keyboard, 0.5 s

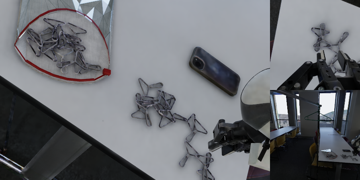R 538 621 317, 1 100 0, -100 1 9, 31. Camera 696, 41 76 50, 88 -47 0

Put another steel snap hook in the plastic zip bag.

> d6 s2 x1
